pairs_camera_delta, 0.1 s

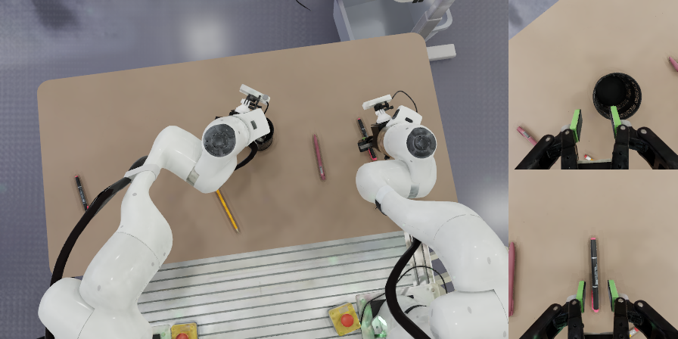R 343 -89 1481, -9 -8 99, 94 -33 6, 31. L -28 -113 1397, 13 -16 98, 93 37 -6, 39. Camera 1494, 0 -16 -99

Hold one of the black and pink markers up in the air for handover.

R: position x=+0 y=+0 z=+0 rotation rx=-0.1 ry=+0.0 rz=+0.1 grip=+1 | L: position x=+2 y=-7 z=+2 rotation rx=+0.1 ry=-0.1 rz=-0.1 grip=+1
